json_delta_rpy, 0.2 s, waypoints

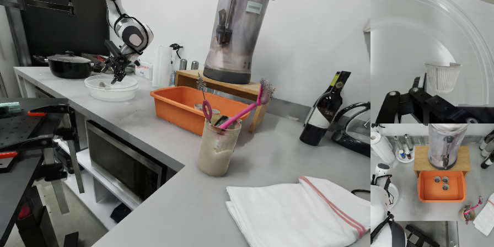R 334 482 83, -60 19 -78, -38 79 49, 89. Camera 318 -512 299, 43 80 -42, 90 -41 14

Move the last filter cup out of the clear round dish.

{"arm": {"position": {"x": -1.5, "y": -2.4, "z": 0.7}, "rotation": {"roll": -0.2, "pitch": -0.2, "yaw": 0.3}}}
